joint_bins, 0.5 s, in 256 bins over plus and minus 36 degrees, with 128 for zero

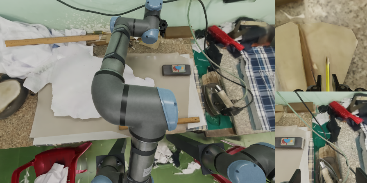R joints -73 -53 -112 -78 81 16, 370 -378 420, 48 -2 -87, -3 -100 0, 88. L joints -101 -144 -57 -63 90 87, 802 19 26, 11 -2 -99, -98 13 -12, 21. Camera 291 159 748, 20 -6 -98, -9 -100 4

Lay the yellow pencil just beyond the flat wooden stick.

128 128 128 128 128 128 255 128 127 127 130 128 128 63
